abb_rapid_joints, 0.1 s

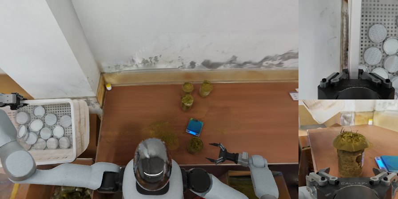R joints -141 27 80 94 61 31 -78, 221 -367 78, 35 87 -34, 93 -37 0, 101. L joints 60 30 -27 -46 -38 -33 82, 401 739 404, 45 3 -89, -89 -8 -45, 17. Camera -104 -5 1273, 52 3 -85, 2 -100 -2
T_ROB_R: MoveAbsJ [-140.9,27.2,80.3,93.6,61.1,31.1,-77.5], vmax, fine, tool0;
T_ROB_R: g_MoveTo 100.6;
T_ROB_L: MoveAbsJ [60.5,29.8,-27.3,-46.4,-38.3,-33.1,82.4], vmax, fine, tool0;
T_ROB_L: g_MoveTo 16.8;

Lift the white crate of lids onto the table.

T_ROB_L: MoveAbsJ [60.6,31.9,-25.9,-45.3,-40.8,-34.1,82.3], vmax, fine, tool0;
T_ROB_L: g_MoveTo 0.0;
